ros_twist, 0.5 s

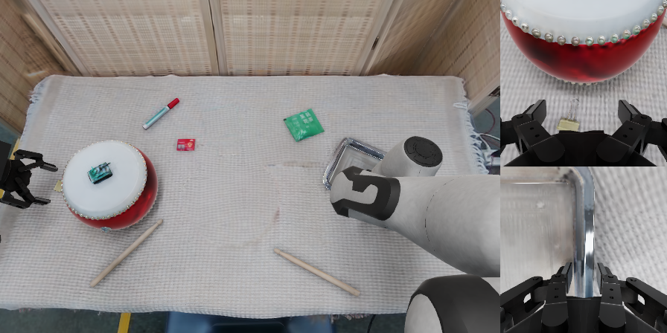R 481 -305 23, 0 0 -100, -89 45 0, 31. L 469 548 70, 4 -57 -82, -100 -9 1, 85. Camera 210 -13 871, 39 3 -92, 6 -100 -1

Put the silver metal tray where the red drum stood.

right_twist: {linear: {x: -0.001, y: 0.000, z: 0.001}, angular: {x: -0.01, y: 0.01, z: -0.01}}
right_gripper: {position: 0.000}
left_twist: {linear: {x: 0.000, y: 0.000, z: 0.000}, angular: {x: 0.00, y: 0.00, z: 0.00}}
left_gripper: {position: 0.085}
